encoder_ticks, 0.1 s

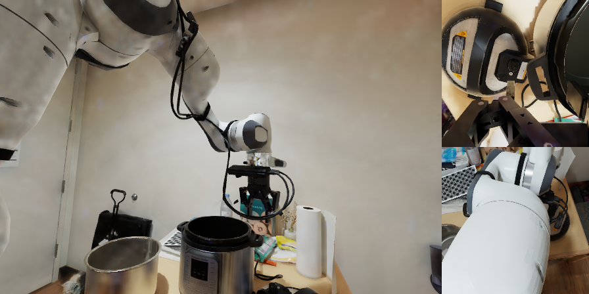R joints -6 15 -14 -109 4 125 -3, 589 -194 299, 2 -2 -100, 30 95 -1, 61. Camera -31 -299 487, 92 38 8, 37 -93 4
1985,2214,1894,810,2098,3469,2016,61

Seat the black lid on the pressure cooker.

1955,2262,1877,878,2119,3429,2017,62
